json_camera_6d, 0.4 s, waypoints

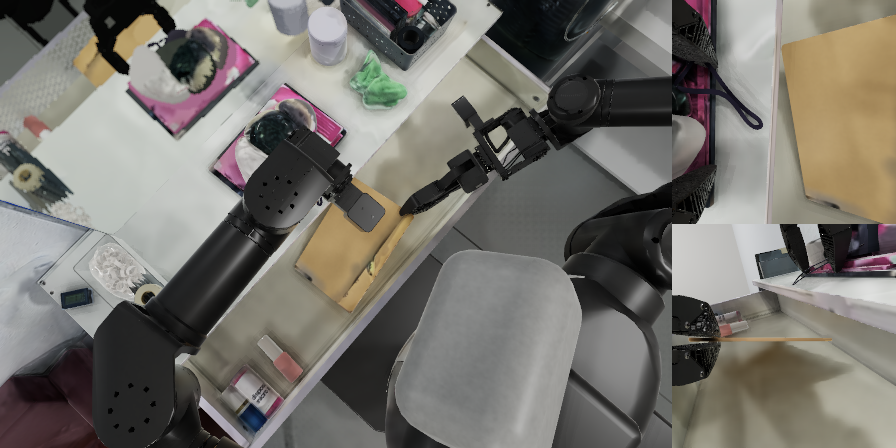R 137 -24 828, -79 52 31, 43 11 90, 4. L -63 -73 815, -14 6 99, -63 76 -14, 92. Camera 792, 0 -17 -99
{"right": {"position": [0.137, -0.024, 0.828], "rotation": [-0.435, -0.844, 0.315, 0.428, 0.114, 0.897], "gripper": 0.004}, "left": {"position": [-0.063, -0.073, 0.815], "rotation": [0.763, 0.643, 0.066, -0.631, 0.764, -0.135], "gripper": 0.092}}

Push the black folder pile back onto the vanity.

{"right": {"position": [0.122, -0.028, 0.844], "rotation": [-0.479, -0.833, 0.276, 0.454, 0.034, 0.890], "gripper": 0.000}, "left": {"position": [-0.063, -0.073, 0.815], "rotation": [0.764, 0.642, 0.066, -0.630, 0.764, -0.136], "gripper": 0.092}}
